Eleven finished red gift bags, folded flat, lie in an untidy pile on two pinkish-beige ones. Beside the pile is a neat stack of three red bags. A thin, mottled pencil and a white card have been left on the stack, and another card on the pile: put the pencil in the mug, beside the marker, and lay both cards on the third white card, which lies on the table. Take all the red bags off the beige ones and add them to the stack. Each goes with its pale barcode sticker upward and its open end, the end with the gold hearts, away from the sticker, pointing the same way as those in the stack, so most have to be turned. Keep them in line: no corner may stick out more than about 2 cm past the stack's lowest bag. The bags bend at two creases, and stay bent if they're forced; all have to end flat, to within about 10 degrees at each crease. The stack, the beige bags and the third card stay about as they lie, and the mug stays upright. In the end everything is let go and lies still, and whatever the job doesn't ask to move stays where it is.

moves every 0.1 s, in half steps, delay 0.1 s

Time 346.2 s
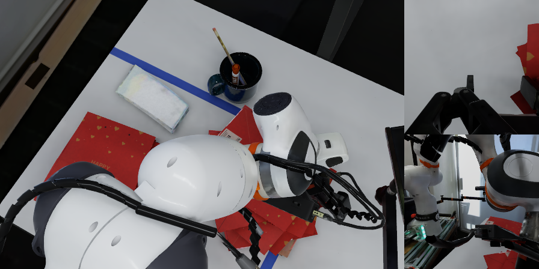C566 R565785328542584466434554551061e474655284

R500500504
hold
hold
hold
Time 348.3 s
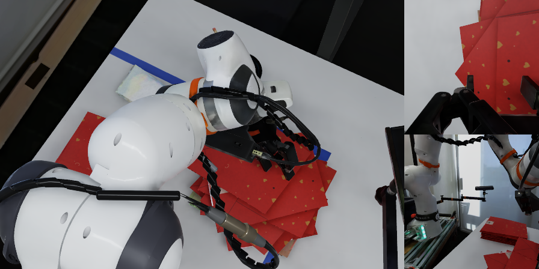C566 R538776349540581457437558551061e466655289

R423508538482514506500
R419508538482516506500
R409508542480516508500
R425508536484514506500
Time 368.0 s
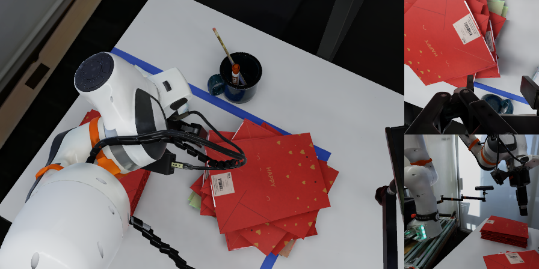C566 R492758361537593508413531537061e456640252

R555524543508532512500
R565528549508536514500
R567534553508540518500
R555530543506532514500
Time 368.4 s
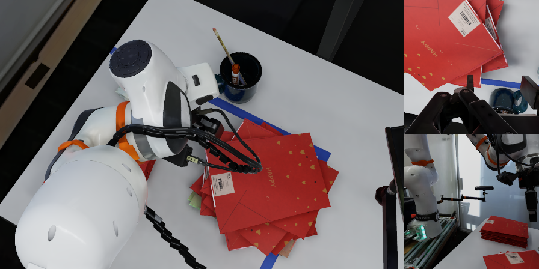C566 R499760366530595508418521553061e457641259

R565534547506532516500
R569540551508536518500
R555536541506528514500
R563542545506530514500
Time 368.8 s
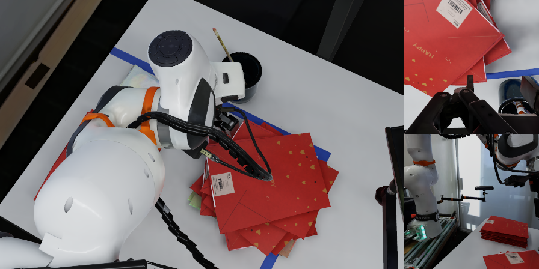C566 R507762372522597510427509568061e459643267

R565548549506536518500
R551542541504528514500
R559550545506530516500
R561558549508534520500
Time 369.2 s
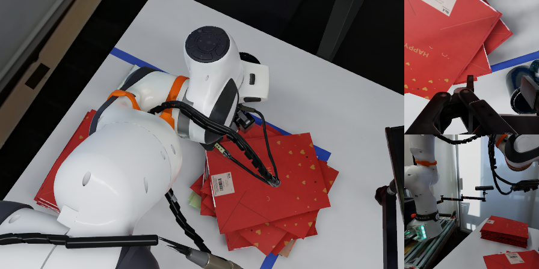C566 R515765378515598512438500579061e461646274

R547552537504526516500
R553562539506530518500
R551570545508534520500
R537562537506528516500
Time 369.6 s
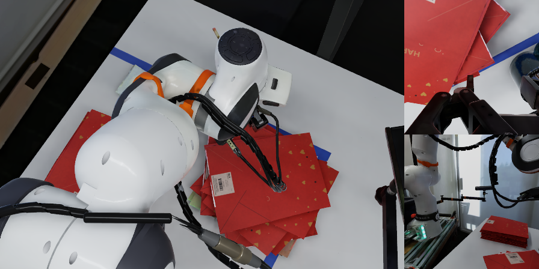C566 R522770382509598516452490587061e464650282

R537570533504528516500
R529572531506526518500
R525572530506528518500
R518560522504520514500
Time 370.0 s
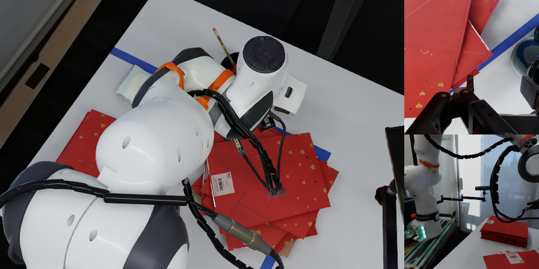C566 R527777387504598520466482592061e468655288

R514558516502518512500
R506554514502516512500
R502552512502516512500
R502550510502514512500
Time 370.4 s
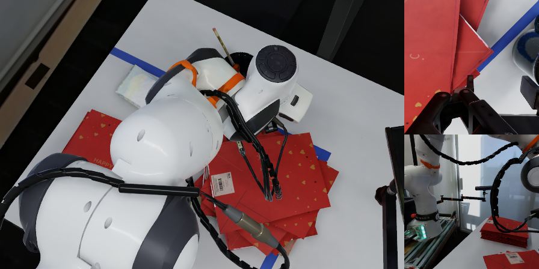C566 R530782388501597523475478594061e471658291

R502548508502512510500
R500546506502512510500
R500544506502510510500
R500544506500510510500
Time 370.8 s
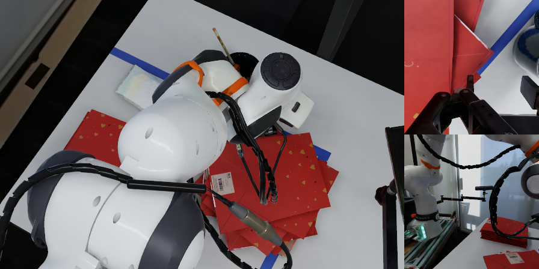C566 R530785389499597525481475595061e472660293

R500538506500508508500
R498534504500506506500
R496528504498504506500
R496526502498502506500
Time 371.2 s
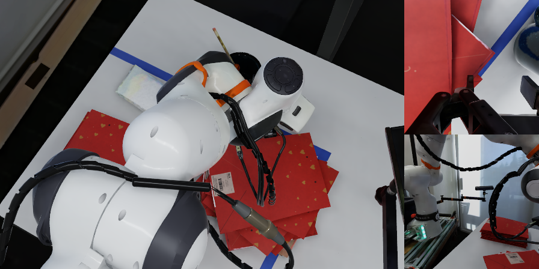C566 R531787389498596526484474595061e473661294

R496524502498502506500
R496526502498502506500
R496524500
R498518500
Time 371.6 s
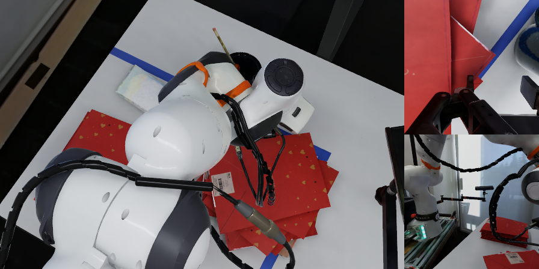C566 R531789390497596526485474595061e474662294

R498508502
hold
R498496500
R496496498
